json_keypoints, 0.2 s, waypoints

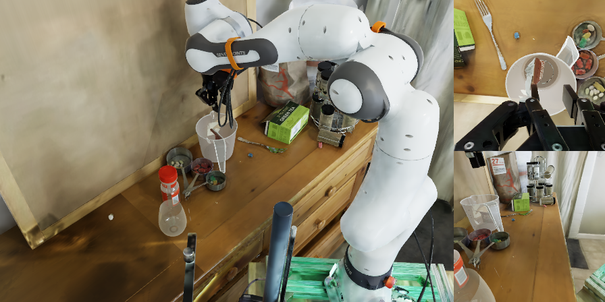R 404 403 232, 3 -13 -99, -75 65 -11, 34. Camera -651 330 1091, 71 3 -71, 5 -100 0
{"arm": {"points": [400.0, 418.4, 350.5, 423.9, 385.6, 234.4, 383.7, 420.8, 228.6]}}

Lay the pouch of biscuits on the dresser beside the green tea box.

{"arm": {"points": [421.5, 436.1, 313.9, 445.9, 402.7, 198.2, 408.9, 440.7, 191.7]}}
